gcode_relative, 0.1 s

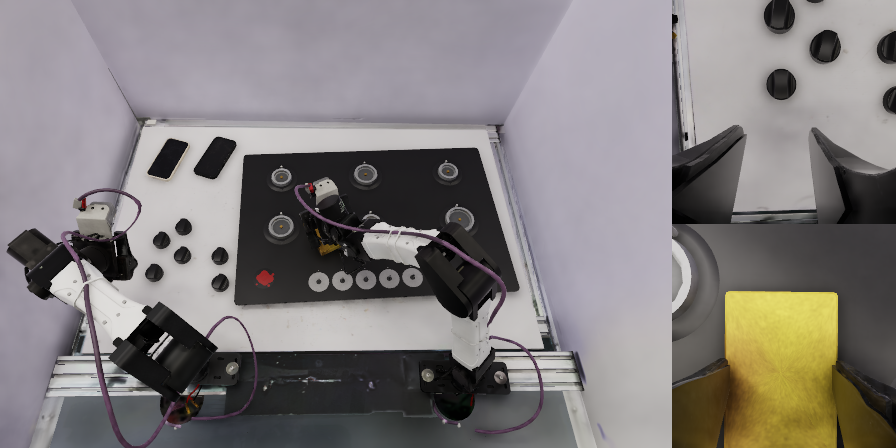R 359 27 52, 65 37 -66, 49 -87 0, 70. L 192 462 172, 71 -1 -71, 1 -100 2, 46. Camera -166 5 992, 50 -1 -87, 3 -100 2

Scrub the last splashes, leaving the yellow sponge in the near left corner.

T1 G91 G1 X3.7 Y1.2 Z0.8 A0.2 B-0.4 C-0.1 S28.2
T2 G91 G1 X0.0 Y0.0 Z0.0 A0.0 B0.0 C0.0 S46.3
